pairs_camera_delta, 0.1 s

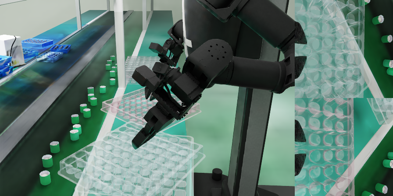R 9 -2 1364, -44 89 -12, -70 -27 66, 20. L -26 136 902, -46 64 62, 58 -30 75, 20. Camera 582, 0 -93 -38

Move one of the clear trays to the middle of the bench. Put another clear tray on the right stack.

R: position x=-15 y=+17 z=-8 rotation rx=+0.5 ry=-0.2 rz=-0.3 grip=-1 | L: position x=-12 y=+15 z=+20 rotation rx=+0.4 ry=+0.3 rz=+0.7 grip=-1
